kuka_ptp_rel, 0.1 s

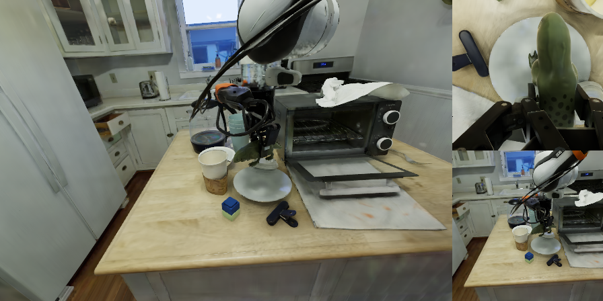R joints 18 30 -13 -99 7 128 110, 658 82 126, 0 -1 -100, 96 -27 0, 42. Camera 379 407 350, 71 -53 -46, -63 -77 -7

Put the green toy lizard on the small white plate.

PTP_REL {A1 0.03, A2 0.34, A3 0.03, A4 -0.07, A5 0.00, A6 0.41, A7 -0.14}
GRIP(2.1)
